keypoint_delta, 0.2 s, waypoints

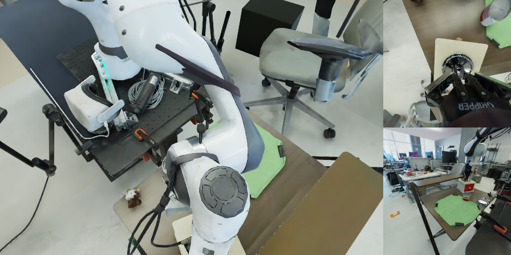R 47 681 127, 0 100 -1, 87 0 49, 18. Camera 810, 0 82 57, 100 0 0

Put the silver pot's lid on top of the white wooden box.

R500500500516500509485500491
